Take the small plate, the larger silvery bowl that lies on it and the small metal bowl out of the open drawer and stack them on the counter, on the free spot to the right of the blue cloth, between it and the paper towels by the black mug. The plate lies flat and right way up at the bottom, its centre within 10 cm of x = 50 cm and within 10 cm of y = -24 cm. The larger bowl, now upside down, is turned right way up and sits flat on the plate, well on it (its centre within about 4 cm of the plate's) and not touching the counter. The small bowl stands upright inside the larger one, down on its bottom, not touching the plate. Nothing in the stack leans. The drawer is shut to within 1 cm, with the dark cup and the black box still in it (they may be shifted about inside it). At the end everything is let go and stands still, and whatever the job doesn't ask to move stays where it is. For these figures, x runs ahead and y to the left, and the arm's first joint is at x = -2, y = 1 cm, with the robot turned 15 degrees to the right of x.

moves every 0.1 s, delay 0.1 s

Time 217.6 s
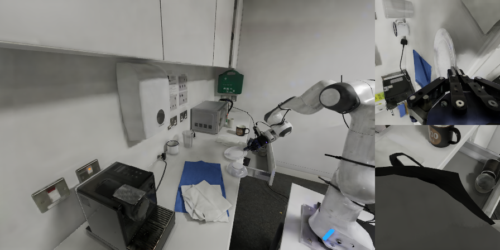C521 R601638473417555497555583501004e656521386

R490493522502510503496
R491492523503509503496
R493492524504508503496
R494493525504508502496
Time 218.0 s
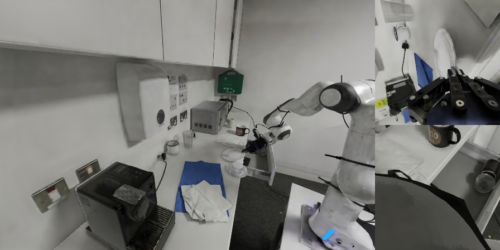C521 R597640471416554501553584496004e655521385

R494493525504508502496
R493494525504508502496
R495492526504507501496
R497491527504506501496
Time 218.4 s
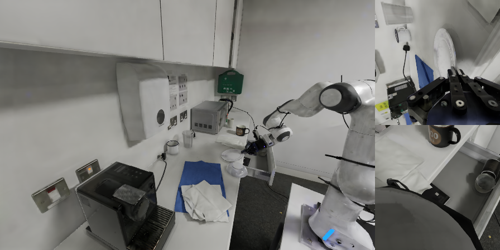C521 R596642470415552503552585494004e655521385

R498489528504505501496
R499488529504505501496
R499488529504505501496
R499488529504505501496
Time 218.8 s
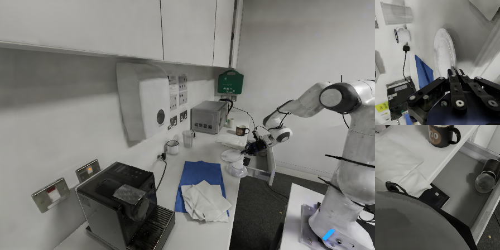C521 R595642470415552504552585494004e655521385

R499490526503504501496
R500493520502503500496
R501498513
R501501506
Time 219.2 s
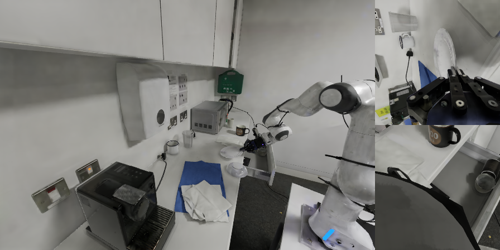C521 R595639476415551509551586495004e655522385

R501503502
R500503499
hold
hold
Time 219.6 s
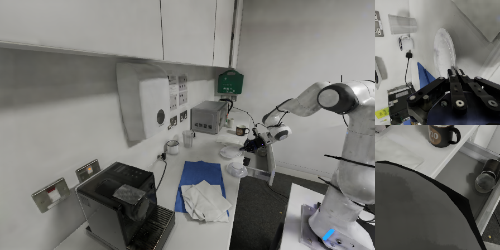C521 R595640477415552510552586495004e654522386

R499498499
R500498500
R500498500
R500498500
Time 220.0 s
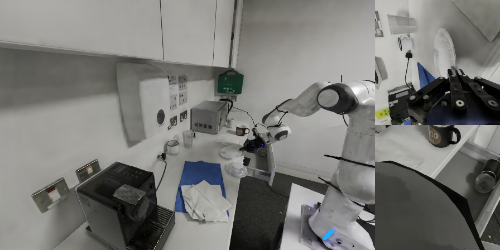C521 R595640477415552509552585494004e654522386

R500498499
R500498499
hold
R500503499
R500507499
R500510499
R500510499
R500512499
R500512499
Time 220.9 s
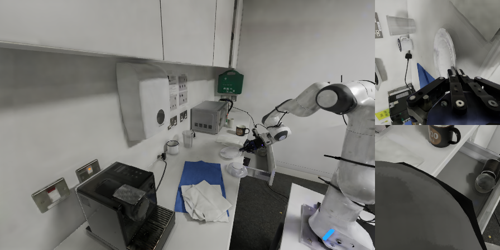C521 R595641477415552510552585493004e653522387

R500510499
R500511499
R500511500502498501496
R500511500502498501496
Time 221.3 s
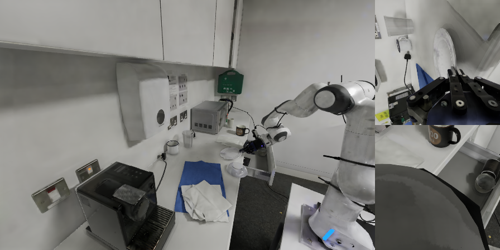C521 R595643477415552510551585492004e652523388

R500510500502498500496
R500509500
R500509499502498499514
R501509499502498499512
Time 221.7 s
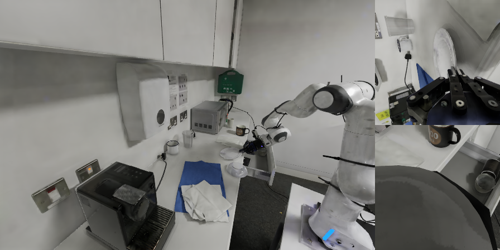C521 R595643477415551510551586492004e651523389

R501509499502498499511
R501507500
R500505500
hold
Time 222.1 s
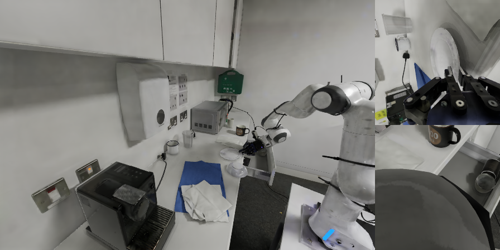C521 R595645477415552509552585494015e651524389

hold
hold
R500498500
R500498500
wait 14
R507499499
R514499498
R524499494500500501500
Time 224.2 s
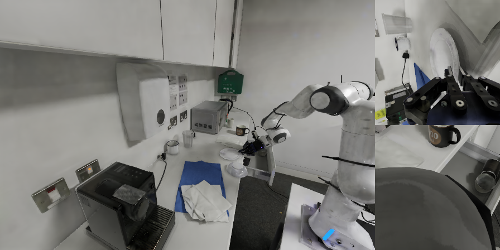C521 R595645477415552510551586495015e650524390

R531498489500499502500
R535498476501499506500
R536497465502499509500
R524499453502500514515
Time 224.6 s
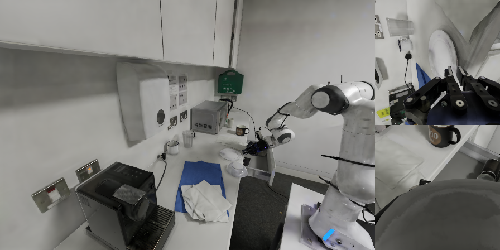C521 R603644476413548511547588494015e653524390

R512501446503500517515
R502502454503500514513
R497503455503501515515
R494503455504502516512
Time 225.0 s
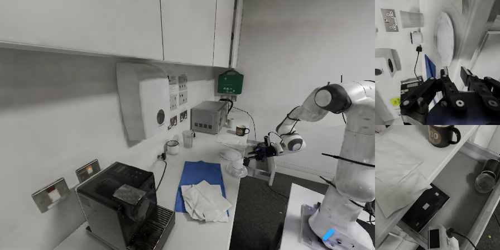C521 R606644463406533512532595495031e657523390

R496504462503502514511
R498508460503503515517
R498510458503503516511
R499512465502503513509
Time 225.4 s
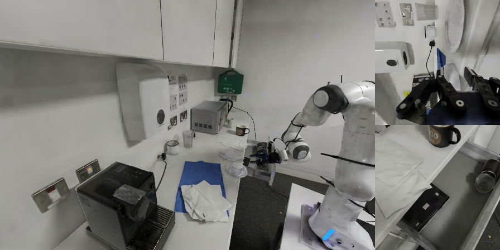C521 R604641451402514514514599499048e657524392

R497516465502503513505
R494516468502502512500
R493516470502501512500
R495517477501501508500
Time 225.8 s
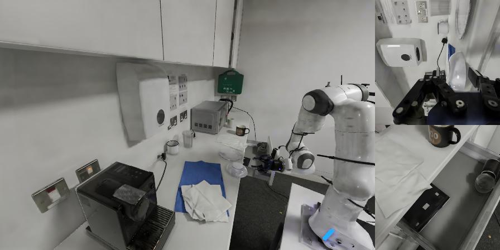C521 R602641441401497517498600502058e653529400

R496517481500501507500
R496515484500501506500
R496514485500501505500
R496514486500501504500
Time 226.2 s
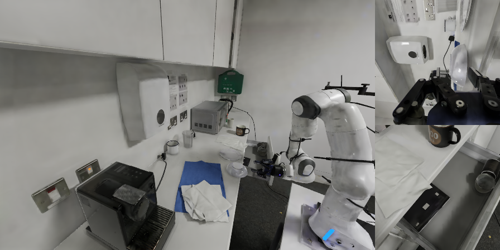C521 R600643436402488518488599503058e648535409

R496513488500501504500
R497513488500500504500
R497513488500500504500
R497513489500500503500e496522521
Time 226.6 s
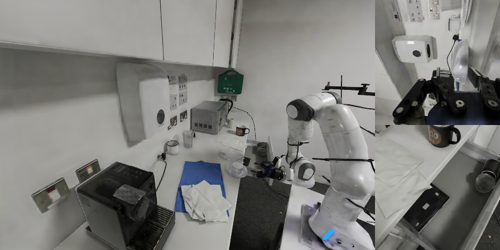C521 R599643432404481519482598504058e646539413

R498513493e497518517
R499512496
R500511498
R499510498
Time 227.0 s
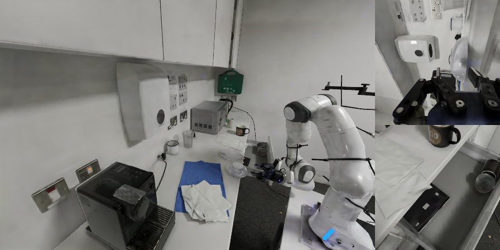C521 R598644431404479520479598504058e646543416

R499509497
R499509497
R500507497
R500504498
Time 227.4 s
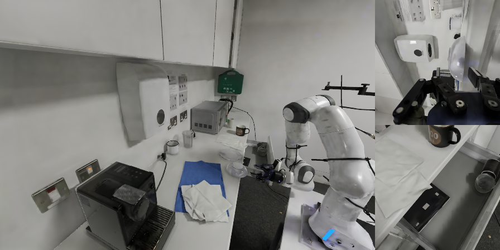C521 R598646430404479519480598504058e645544417

hold
hold
hold
hold
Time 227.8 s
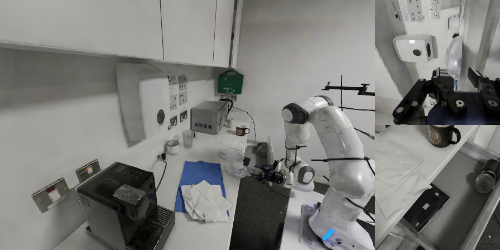C521 R598647430404480519480598504058e645545418

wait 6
R492497501
R485496502
R481495503
R479496505
R481498505
R483500504
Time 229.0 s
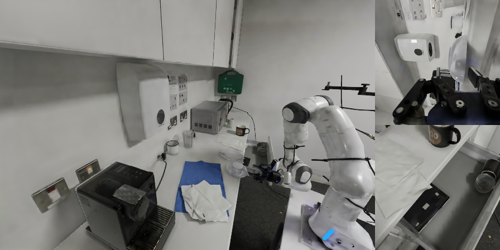C521 R594645431404477518478597505058e644544417

R485501505
R488501505498500498500
R488501505498500498500
R488502505497500498500
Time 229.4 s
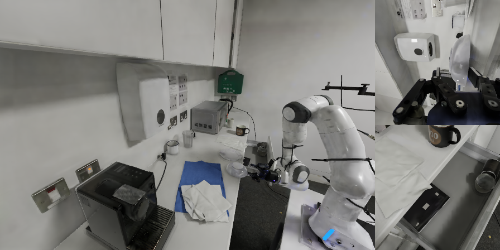C521 R591644431404477518477597506058e643543415

R489502505497500497500
R491503504497500497500
R493503504498500497500
R495503503497500497500
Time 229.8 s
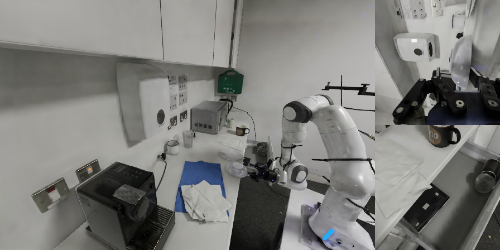C521 R589644431404477518478597506058e642542415

R495504503497500498500
R495504503497501498460
R496503502498500498460
R497501500499500498460
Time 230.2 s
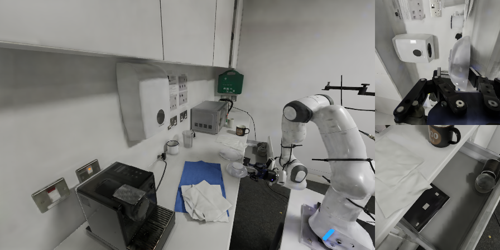C521 R588644432404478519479598505050e642542414

R499500500499500499460
R501498500500501500463
R502498500500501501473
R502501499500501500475
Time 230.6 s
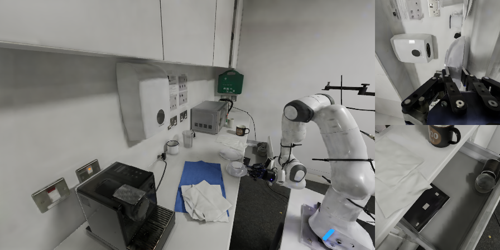C521 R587644432404479518479598504024e642541413

R503503499499501500476
R503504499499501500476
R502504499
R502504500
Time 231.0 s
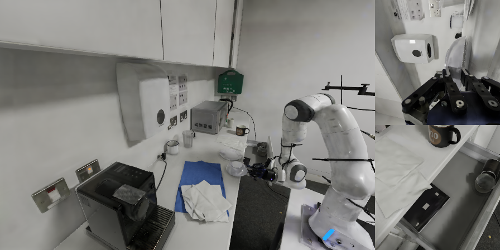C521 R587643432404479519479598504023e642540413

R502504500
R502504500
R501504500
R501504500
R501504500
R501504500
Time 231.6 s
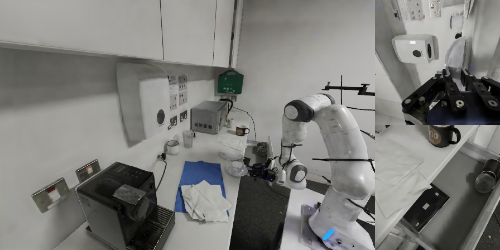C521 R587643432404478519479598504023e642541413

R501504501
R501504501
R500503501
R500503501
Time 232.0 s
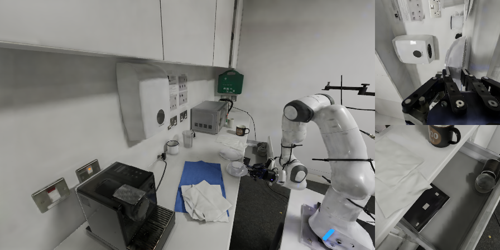C521 R587644432404478519478598503023e642541413

R500503501
R500503501
R500503501
R500503501
R500503501
R498493501
R496482501
R493471502501499498490
R489461502
R485451502501499499490
R481443500501499500490
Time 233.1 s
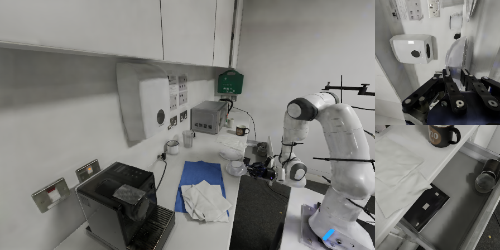C521 R586642434404481519482598504022e644537409

R477435498504498499478
R475430495506496498480
R474425494509494495482
R475420492511492493483
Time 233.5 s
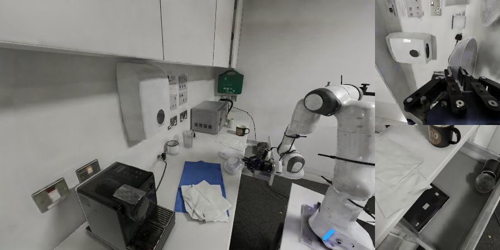C521 R581632437402487516488599508015e651526394

R482433490508494496486
R486440488510492495488
R489449487511490493491
R492459489514487491492
